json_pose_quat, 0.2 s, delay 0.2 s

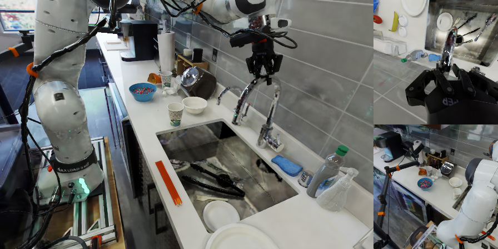R 673 -56 520, 8 -33 -94, -20 92 -34, 44. Camera 124 -603 803, 34 75 -56, 92 -38 6
{"arm": {"position": [0.673, -0.056, 0.520], "rotation": [0.022, -0.105, 0.980, -0.170], "gripper": 0.044}}

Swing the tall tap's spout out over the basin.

{"arm": {"position": [0.679, -0.045, 0.519], "rotation": [0.003, -0.036, 0.983, -0.180]}}
